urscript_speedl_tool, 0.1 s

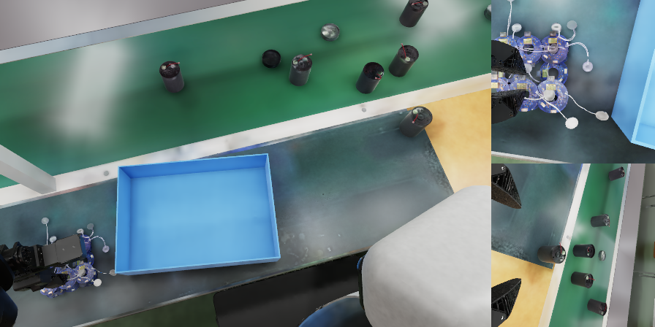R 565 747 279, -48 59 65, 81 2 58, 92. L -442 916 53, 0 100 2, 31 2 -95, 19. Camera 966, 0 94 34, 100 0 0

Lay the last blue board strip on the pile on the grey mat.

speedl(in_tool([0.000, 0.000, 0.000, 0.00, 0.00, 0.00]), a=5) # right
rq_move(0) # right
speedl(in_tool([0.000, 0.000, 0.000, 0.00, 0.00, 0.00]), a=5) # left
rq_move(240) # left
